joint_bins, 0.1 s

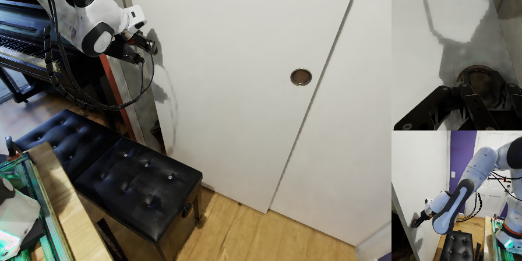R joints 18 27 13 -126 21 199 -15, 633 312 171, 62 30 -72, -35 93 8, 32. Camera 219 -487 548, 44 57 -70, 76 -65 -5

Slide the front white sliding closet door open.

130 129 128 130 129 127 130 94
